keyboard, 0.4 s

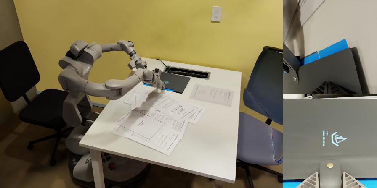R 154 1155 1790, 33 67 66, 91 -2 -42, 30. L 70 1155 1890, 55 64 -54, -45 77 45, 0. Camera 1175, 0 56 83, 100 0 0

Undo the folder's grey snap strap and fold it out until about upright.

R> a2 r2 s4 i10 l4 x8
